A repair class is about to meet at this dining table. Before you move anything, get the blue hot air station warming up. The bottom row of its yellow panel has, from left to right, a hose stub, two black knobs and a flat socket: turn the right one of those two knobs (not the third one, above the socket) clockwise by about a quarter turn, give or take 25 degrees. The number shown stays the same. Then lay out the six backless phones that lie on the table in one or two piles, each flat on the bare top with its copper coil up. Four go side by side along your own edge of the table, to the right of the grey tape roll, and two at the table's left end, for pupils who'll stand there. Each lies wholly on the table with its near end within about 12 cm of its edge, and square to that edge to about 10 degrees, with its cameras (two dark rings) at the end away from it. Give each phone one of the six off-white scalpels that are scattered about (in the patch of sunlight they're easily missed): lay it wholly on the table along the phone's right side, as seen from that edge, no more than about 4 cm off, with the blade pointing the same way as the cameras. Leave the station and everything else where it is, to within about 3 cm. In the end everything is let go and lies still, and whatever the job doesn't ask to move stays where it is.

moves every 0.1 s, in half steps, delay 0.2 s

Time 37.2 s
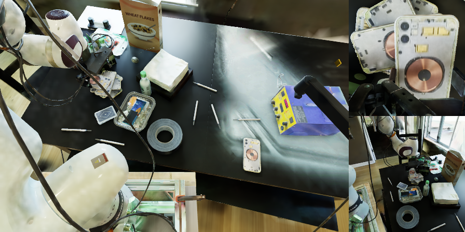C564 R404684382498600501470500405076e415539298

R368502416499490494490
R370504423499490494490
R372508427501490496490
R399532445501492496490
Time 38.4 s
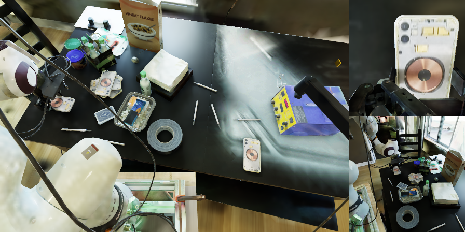C564 R368696359500600499484499401076e401545289

R490528513
R491520511
R491516511
R493512510
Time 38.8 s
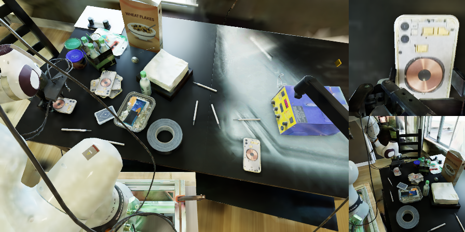C564 R368700359501600499483499401076e399548291

R493510510
R493510510
R494510508
R494508508
R498508506
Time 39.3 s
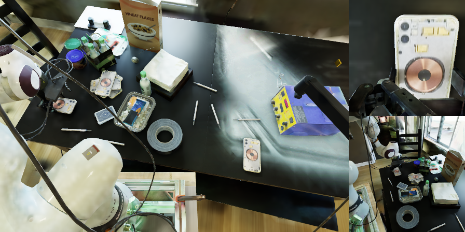C564 R367701360500600499483499402076e399549292

R498504503
hold
hold
hold
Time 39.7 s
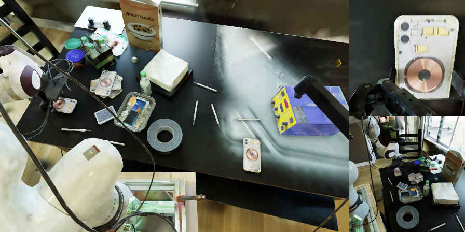C564 R367702361500600499482500402076e398550292

hold
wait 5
R501498498500500500514
R501498498500500500513
R501498498500500500513
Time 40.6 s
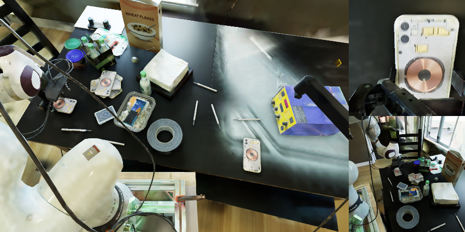C564 R366702361500600500483500402076e398550293

R501498498500500500507
hold
hold
hold
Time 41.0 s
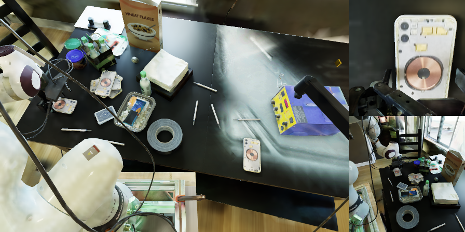C564 R366702361500600500483500402089e399549292

hold
R502498497
R502498497
R502498497
R502482497
R502464497
R528440509
R554422521
R592426538498518496500
R621436550497538498500
R636454556497570498500
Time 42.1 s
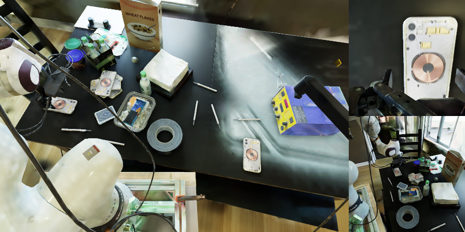C564 R370694365499600501480501402089e402545292

R641468560496596499500
R637478562496610499500
R631484563496618499500
R625488563496620499500
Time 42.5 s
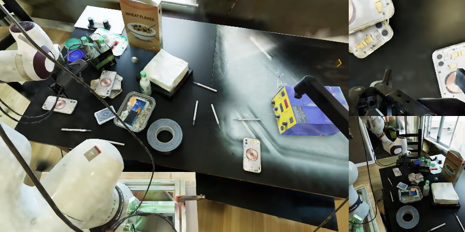C564 R389688374499600501449501414089e408541293

R620494567496622499500
R606504566497618498500
R593512566497614498500
R561520555498590496500
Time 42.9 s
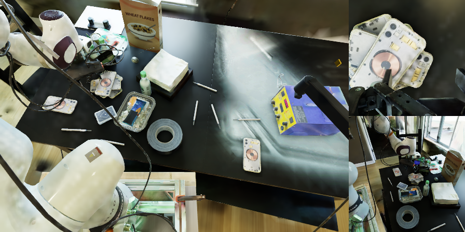C564 R409684383499600501409499459089e411540296

R536528542498566496500
R514526528498540496500
R501522521498522496500
R498516519498512496500
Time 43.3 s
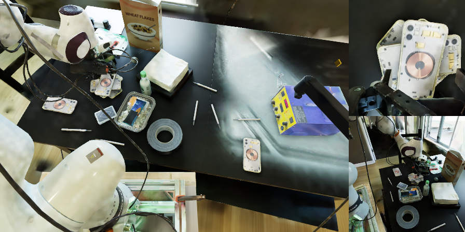C564 R420684388498600501400498502089e411543299

R499512517498506496500
R498510516498504496500
R499510514
R500508513
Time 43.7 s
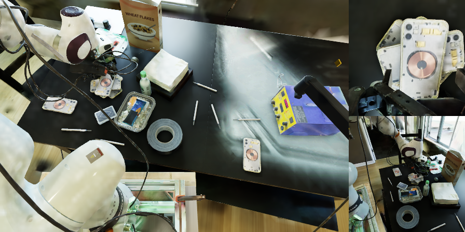C564 R420686389498600501400498508089e410545300

R503508510
R504504505
hold
hold
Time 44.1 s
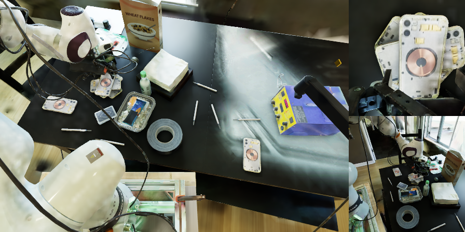C564 R420687391499600500400499509089e409546301

R500496497
R498496496
R498496496
R498496496
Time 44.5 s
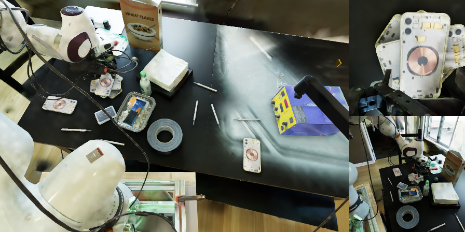C564 R420687391500600500400500509089e409547301

R501498496
R502498497
R502498497
R502498497
R501498496
R501498496
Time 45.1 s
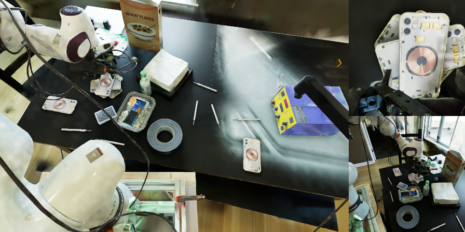C564 R420687391500600500400500509089e408547301

R498512493
R494526491500502500500
R493536492
R494542495
R496544502502504501500
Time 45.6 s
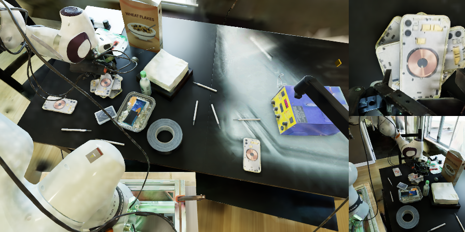C564 R420688390501600499400501509089e408548301

R498542509
R499538514506504502500
R498532519506504502500
R497530520506504502500
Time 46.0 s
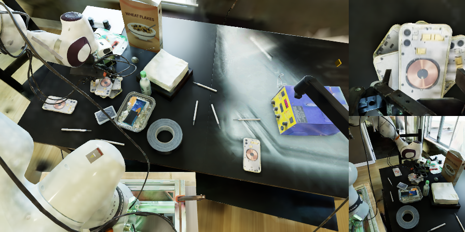C564 R419692388501600497400502509089e407549302

R496532522505502504500
R496532522505502504500
R496528522506502505500
R496524522508502503500
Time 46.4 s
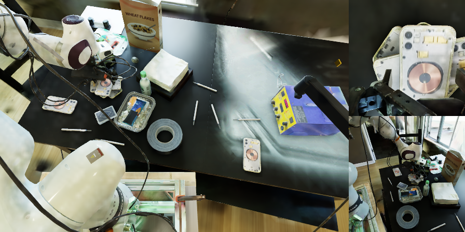C564 R420694387502600497400502510089e407551302

R495518524508502503500
R494516521505500504500
R494514521505500504500
R494514521505500504500
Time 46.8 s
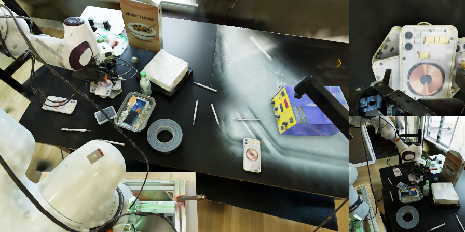C564 R420695387502600497401502510089e407552303

R498514519
R500512513
R501508508
R500502503
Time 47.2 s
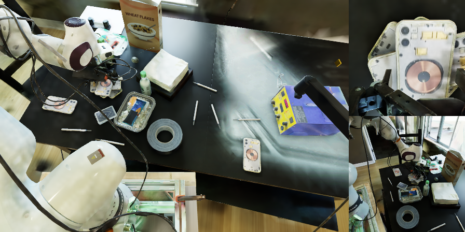C564 R419697389500600499401500511089e407553304

hold
R498496499
R497496498
R498496496
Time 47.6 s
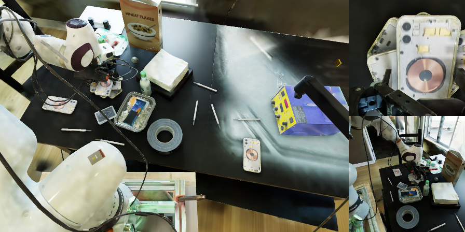C564 R419698390500600500401500511089e407554305

R498496496
R500496497
R500496497
R500496497
R500496497
R500496497500500500460
R500496497500500500460
R500496497500500500460
R500496497500500500460
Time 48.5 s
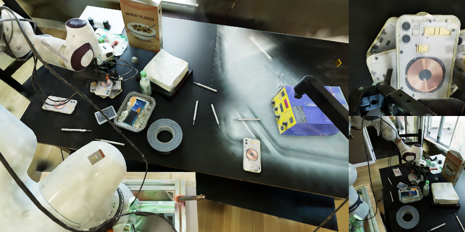C564 R419698390500600500401500510081e407554305

R500498497500500500460
R500498497500500500460
R500498497
R500498497
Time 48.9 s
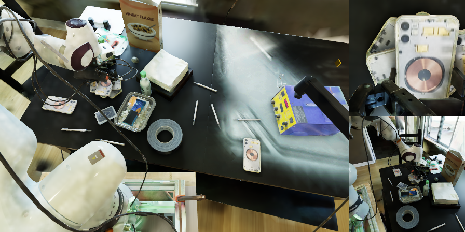C564 R419698390500600500401500510076e407554305

R501498496
R500498497
R501474498
R504450501
R517398511500508500490
R531354516498514499490
R555322520497530500490
R573306520496542502490
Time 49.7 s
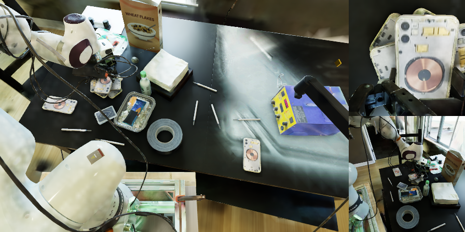C564 R420691392500600501401500511076e408550302

R603318513496554502490
R627336509494562501490
R655370495494568501490
R671398487496572499490
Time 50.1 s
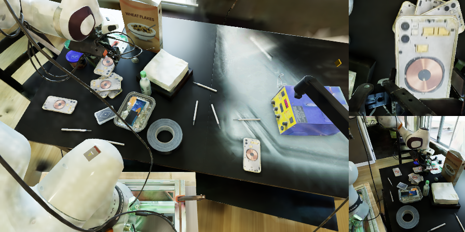C564 R432664398500600502405499530076e414538296

R683432472494576498490
R689456461494580498490
R691480448494584498490
R692494443497586498490
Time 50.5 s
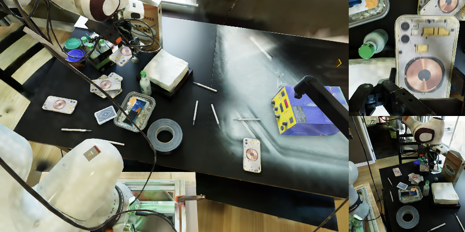C564 R462648395499600502425498566076e423531294

R685506436497590498490
R682512433498592499490
R682520430498596499490
R685526430498596496490
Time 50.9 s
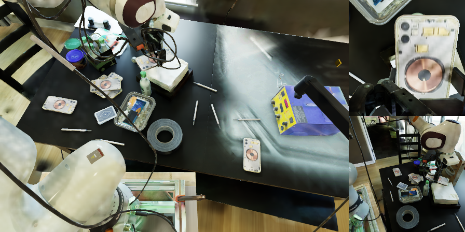C564 R491649383498600500460499592076e430531296

R686532426498598493490
R686536421496598492490
R684540417496598492490
R684544414495598494490
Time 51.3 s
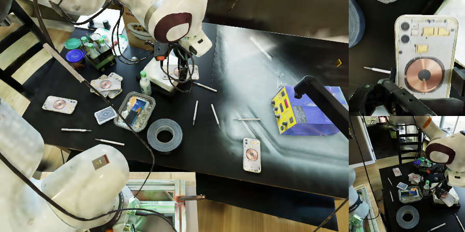C564 R513653371496600501502499600076e436532301

R681546409495596494490
R679550408494596495490
R676552408494594495490
R678554409494592498490
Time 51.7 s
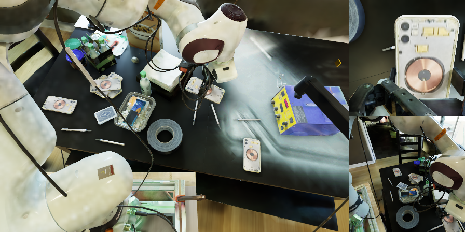C564 R542661351498600502554499584076e446539310

R676556408494588498490
R676560405493584500490
R675564403494580501490
R674568401494578501490
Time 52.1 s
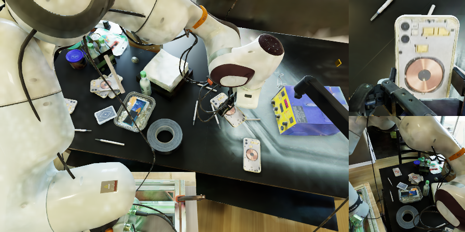C564 R563667336500600502583499556076e459546316

R672572400494574501490
R671576399494570501490
R671584402496562502490
R671590405496558502490
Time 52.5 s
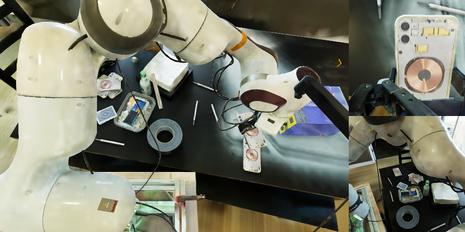C564 R589676314501600502599499514076e480559318

R662598420496546505490
R654604434496538505490
R618596467496522505490
R584586492496512505490
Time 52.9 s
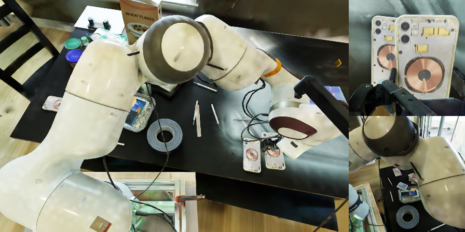C564 R611686297502600501599498488076e499572313

R547576514496504505490
R526568525
R512560527
R509556522
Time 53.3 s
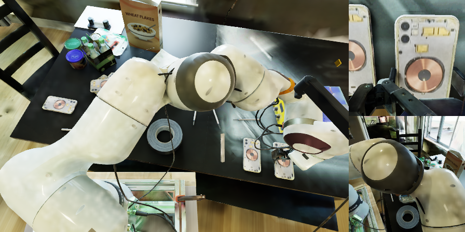C564 R620694293502600500599498483076e509582308

R509548514
R510544510
R510536507
R510530507
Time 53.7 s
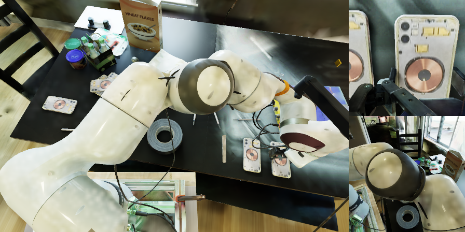C564 R620699295501600500599499484076e510585308

R511526509
R510524510
R510524510
R508522509
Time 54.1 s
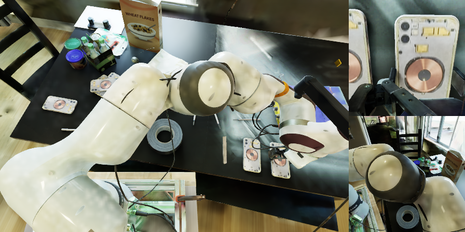C564 R620700295501600500599499483076e511587308

R505518506
R504508505
R502500504
R499494504
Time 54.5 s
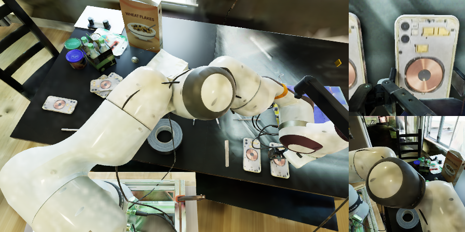C564 R621703296500600499599499483076e512589307

R499492502
R496494499
R497494498
R497494498
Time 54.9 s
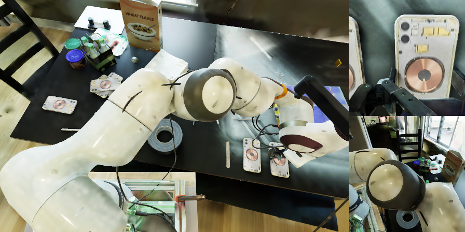C564 R622703297500600500599500483076e512590306

R497494498
R496496499
R496496499
R494498501
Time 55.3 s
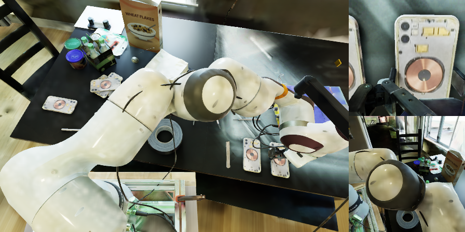C564 R622703296500600499599500483076e512590306

R494498501
R494498501500500500514
R494498501500500500513
R496498499500500500513
R496498499500500500507
R496500499
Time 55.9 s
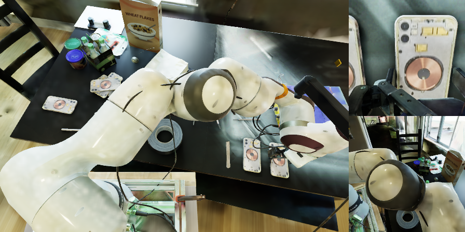C564 R622703296500600500599500483089e512590306

R494502501
R494504501
R497504500
hold
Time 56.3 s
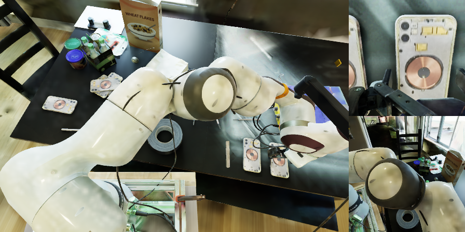C564 R622702296500600500598500482089e512589306

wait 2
R504486498
R504472498
R488448509
R471430518
